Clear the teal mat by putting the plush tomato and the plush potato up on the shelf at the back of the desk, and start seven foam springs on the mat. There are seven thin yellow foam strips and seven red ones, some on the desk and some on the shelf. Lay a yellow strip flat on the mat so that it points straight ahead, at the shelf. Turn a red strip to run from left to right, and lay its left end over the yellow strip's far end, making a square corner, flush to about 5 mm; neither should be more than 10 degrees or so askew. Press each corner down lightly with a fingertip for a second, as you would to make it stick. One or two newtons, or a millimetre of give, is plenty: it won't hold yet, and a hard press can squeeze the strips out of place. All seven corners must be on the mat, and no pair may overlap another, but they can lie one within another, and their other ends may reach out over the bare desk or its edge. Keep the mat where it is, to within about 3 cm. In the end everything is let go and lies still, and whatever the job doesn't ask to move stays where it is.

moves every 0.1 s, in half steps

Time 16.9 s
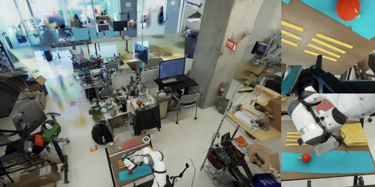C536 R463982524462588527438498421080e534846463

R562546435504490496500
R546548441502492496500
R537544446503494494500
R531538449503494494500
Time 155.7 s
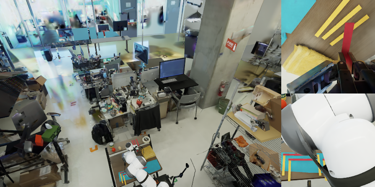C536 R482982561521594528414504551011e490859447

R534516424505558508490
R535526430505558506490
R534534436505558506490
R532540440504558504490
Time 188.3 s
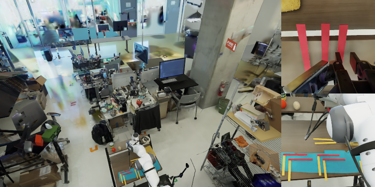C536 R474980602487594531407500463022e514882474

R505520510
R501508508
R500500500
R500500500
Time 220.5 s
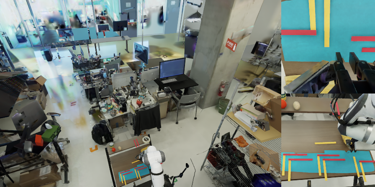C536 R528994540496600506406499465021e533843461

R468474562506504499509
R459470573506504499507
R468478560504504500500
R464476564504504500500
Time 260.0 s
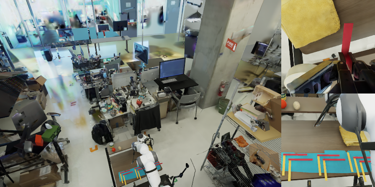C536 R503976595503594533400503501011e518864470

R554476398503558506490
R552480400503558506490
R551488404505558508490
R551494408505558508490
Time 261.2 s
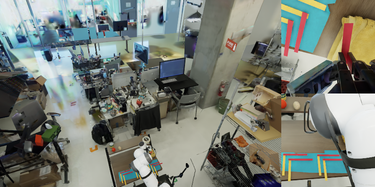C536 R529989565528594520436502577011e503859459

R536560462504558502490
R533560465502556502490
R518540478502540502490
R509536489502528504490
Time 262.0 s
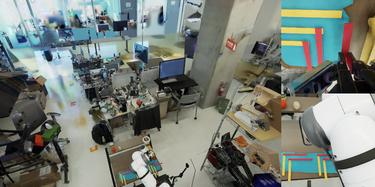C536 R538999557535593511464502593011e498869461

R492520505503508506490
R489518509503504508490
R485516510503504508490
R485518510503502508490
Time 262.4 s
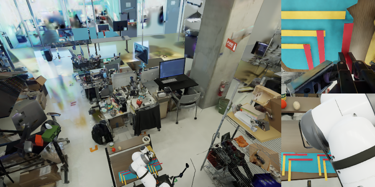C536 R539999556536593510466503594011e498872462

R483518510503502510490
R483518510503502510490
R483512512503502510490
R483506514505500510490
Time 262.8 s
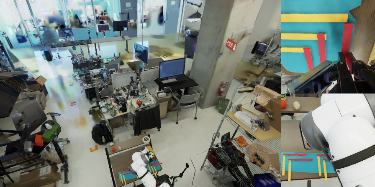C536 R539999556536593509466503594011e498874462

R481500514505500510490
R479498514505500510490
R479498514505500510490
R481498512505500510490
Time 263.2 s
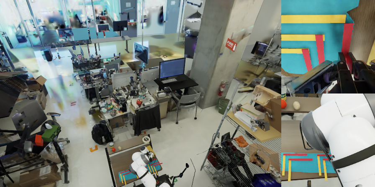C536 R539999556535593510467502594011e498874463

R485498510503500508490
R490496505
R494494503
R496494498
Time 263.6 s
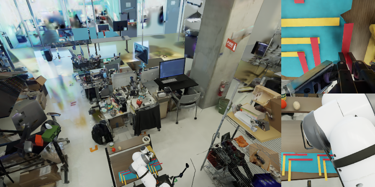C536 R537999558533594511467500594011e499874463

R498494496
R498496496
R497496494
R499498494
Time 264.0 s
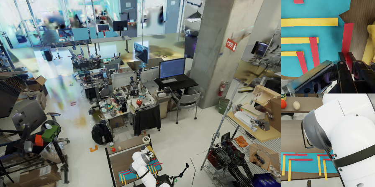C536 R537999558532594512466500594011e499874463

R501500494
R503500492
R503500492
R503500494
R502498496
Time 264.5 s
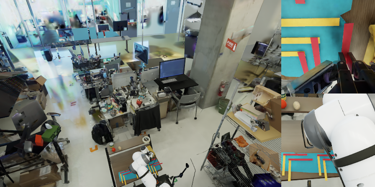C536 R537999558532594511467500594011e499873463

hold
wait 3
R501504492
R503506486
R504508481
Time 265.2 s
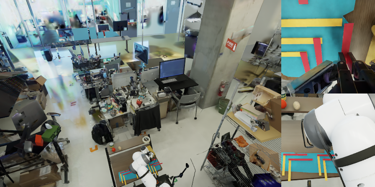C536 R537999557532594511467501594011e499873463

R504508481
R505508485
R503510488
R503510492
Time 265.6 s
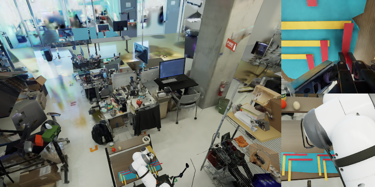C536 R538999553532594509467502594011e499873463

R502508496
R502504500
R500502504
R501500506
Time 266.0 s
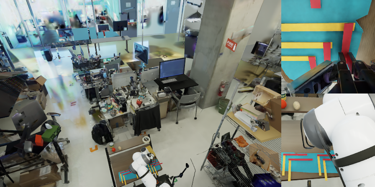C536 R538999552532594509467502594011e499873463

R501500506
R501500506
R500500504
hold
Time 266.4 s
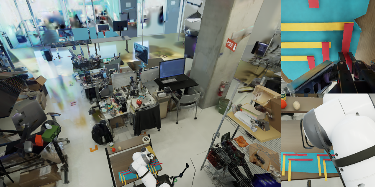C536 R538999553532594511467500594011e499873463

hold
R502500502500500498514
R502500502500500498511
R504496502500500498511
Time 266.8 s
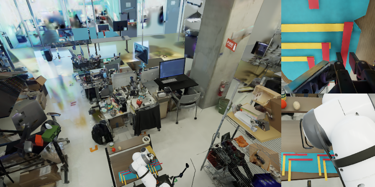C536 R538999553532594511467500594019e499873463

R504490502
R500482500498500504500
R494472499497500510500
R481472494492500523500
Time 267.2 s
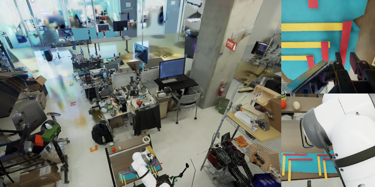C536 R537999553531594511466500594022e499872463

R471472489487500533500
R462480486482502544500
R458484482481502548500
R454486485482502542478
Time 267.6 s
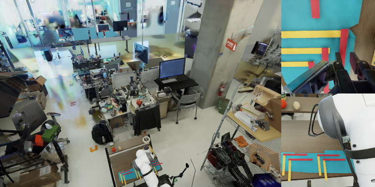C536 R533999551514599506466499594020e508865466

R452488487485500534478
R453494489488500523481
R459498490490500517491
R467506491493500511500
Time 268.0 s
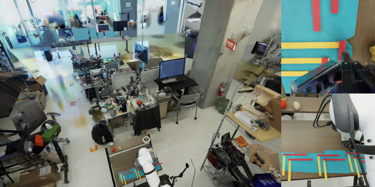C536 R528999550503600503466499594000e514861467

R475510494493502509500
R481512496495502507500
R488514499494502505500
R494514501494502505500
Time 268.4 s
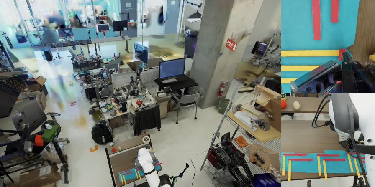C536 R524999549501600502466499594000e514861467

R498516502496502502500
R500516504
R502518504
R502516504
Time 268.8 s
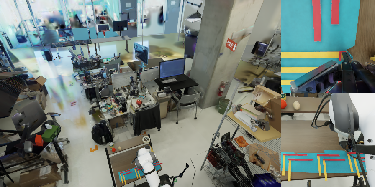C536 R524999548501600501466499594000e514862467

R503516506
R503514506
R503512508
R501512508
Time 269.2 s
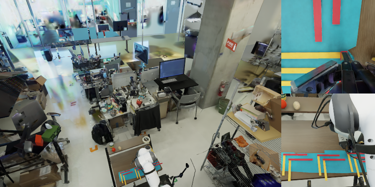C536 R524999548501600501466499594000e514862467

R501508508
R499506506
R496502502
hold
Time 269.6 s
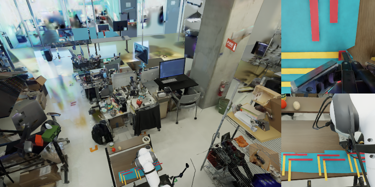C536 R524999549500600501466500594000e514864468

hold
hold
hold
hold
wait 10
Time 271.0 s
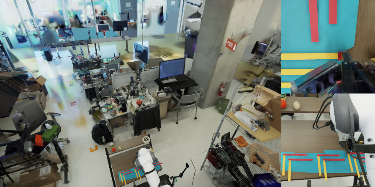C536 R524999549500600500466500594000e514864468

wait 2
R502500496
R502500496
R502502496
R502502496
R502504498
R500504498
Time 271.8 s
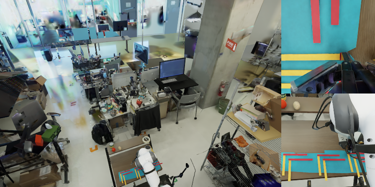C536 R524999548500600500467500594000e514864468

R500504498
R500504500
R500504500
R500504502
R500504502
R500504502
R500504502
R500504502
R500504504
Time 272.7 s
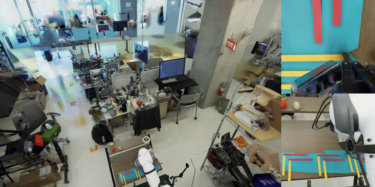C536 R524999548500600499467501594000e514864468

R500504504
R500502504
hold
hold
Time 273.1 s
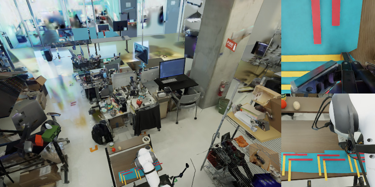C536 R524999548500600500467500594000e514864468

hold
hold
hold
R500502502
R500504502
hold
hold
hold
hold
hold
hold
hold
R500504502
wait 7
R500500498
hold
hold
R499492494
R501484492
R501472490
R501460488
R501442488
R501426488
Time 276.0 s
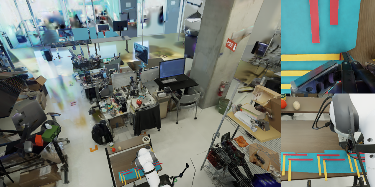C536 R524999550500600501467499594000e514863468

R500404482498488500500
R497390472496476500500
R494384458494462499540
R491382451492454499540
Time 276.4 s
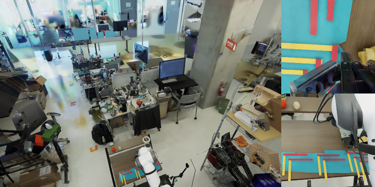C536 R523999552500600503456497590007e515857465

R490386443492448499540
R488390437494446499540
R487394433494446499540
R485396429494446499540
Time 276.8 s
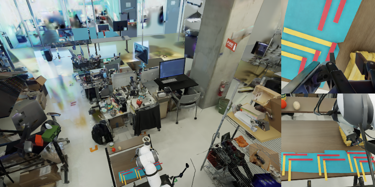C536 R521991550499600503436497577041e517849460

R484398425494446497540
R482400425494446497538
R482404421494446499529
R482406421494446499519
